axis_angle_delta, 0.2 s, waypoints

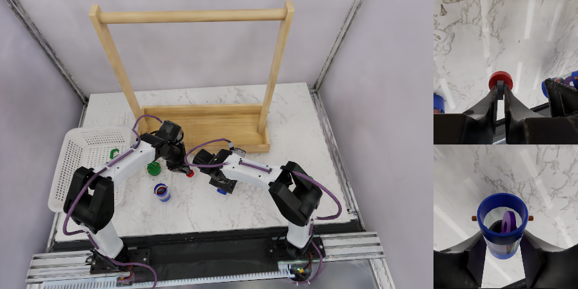R 238 -74 49, 29 -20 -93, -52 -85 2, 40. L 305 67 78, 18 -35 -92, 5 -93 37, 7. Camera -105 -36 965, 50 -2 -87, -6 -100 -1

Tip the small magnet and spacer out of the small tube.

right position: -2.5 1.1 0.5; rotation: 0.54 0.74 -0.40 16.2; gripper: 0.0
left position: 0.0 0.0 0.0; rotation: -0.61 0.31 -0.73 0.1; gripper: 0.0
